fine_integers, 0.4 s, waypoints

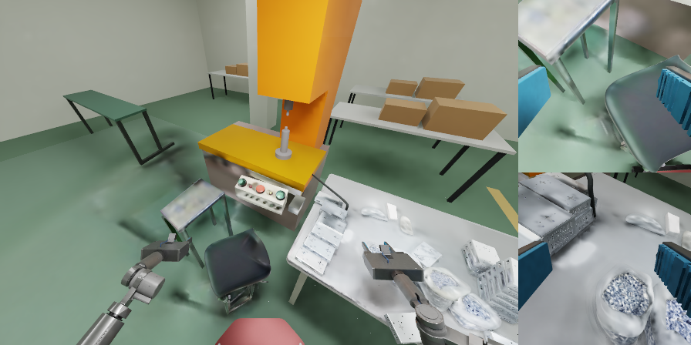R 400 -491 170, 85 -22 -48, -12 -97 23, 74. L 455 369 119, 73 -1 -68, -3 -100 -1, 74. Base. Head 0 39. Camera 56 2 857, 77 0 -63, 0 -100 0
39968,-49148,16958,24999,116,14263,7400,45451,36934,11935,-28779,469,-12546,7400,0,0,0,2,6848

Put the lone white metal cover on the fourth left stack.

31563,-49765,13198,26241,916,13815,7400,45438,36934,11909,-28780,471,-12536,7400,-9,-8,-4,0,6847
